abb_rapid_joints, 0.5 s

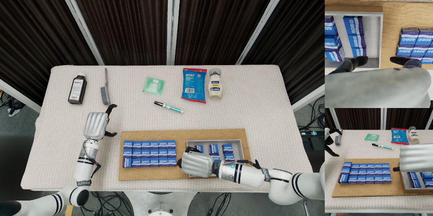R joints 57 -77 -16 -89 -110 58 -40, 324 -112 91, 35 2 -94, -5 100 0, 39, tips -3 95 122, -14 131 140, -19 78 87, -34 80 74, -52 78 70. L joints -30 -105 -13 -66 72 71 21, 480 196 90, 41 -56 -72, 85 -4 52, 105, tips 9 67 142, 20 161 140, 24 79 86, 38 78 74, 53 77 64. Camera 198 -2 873, 40 0 -92, 1 -100 0
T_ROB_R: MoveAbsJ [57.4,-77.1,-16.3,-89.0,-109.7,57.6,-40.4], vmax, fine, tool0;
T_ROB_R: g_MoveTo 38.9;
T_ROB_R: Set_thumb [-3.4,94.9,121.8];
T_ROB_R: Set_index [-14.3,130.7,140.3];
T_ROB_R: Set_middle [-19.2,78.4,86.8];
T_ROB_R: Set_ring [-34.3,79.9,73.9];
T_ROB_R: Set_little [-51.7,78.1,69.7];
T_ROB_L: MoveAbsJ [-30.4,-105.4,-13.1,-65.6,72.0,70.8,21.3], vmax, fine, tool0;
T_ROB_L: g_MoveTo 105.0;
T_ROB_L: Set_thumb [8.7,66.7,142.3];
T_ROB_L: Set_index [19.8,161.0,139.7];
T_ROB_L: Set_middle [24.0,78.6,86.5];
T_ROB_L: Set_ring [37.9,78.5,74.2];
T_ROB_L: Set_little [53.3,77.1,64.0];

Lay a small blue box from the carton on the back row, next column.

T_ROB_R: MoveAbsJ [54.7,-77.3,-25.1,-54.7,-122.3,80.5,-8.0], vmax, fine, tool0;
T_ROB_R: g_MoveTo 45.8;
T_ROB_R: Set_thumb [-3.3,95.3,121.3];
T_ROB_R: Set_index [-14.3,130.1,140.2];
